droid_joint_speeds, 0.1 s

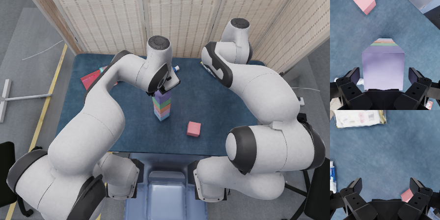R joints 4 -8 -4 -129 -1 121 8, 500 -252 297, 0 0 -100, -79 -61 0, 85. L joints -17 -25 -12 -138 -5 113 72, 361 39 345, 1 0 -100, -61 79 0, 85. Camera -39 12 1123, 36 0 -93, 3 -100 0

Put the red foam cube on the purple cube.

[0.02, -0.11, 0.00, -0.22, 0.06, 0.07, -0.17, 0.00, 0.04, -0.19, 0.12, 0.15, 0.04, -0.35, 0.12, 0.00]
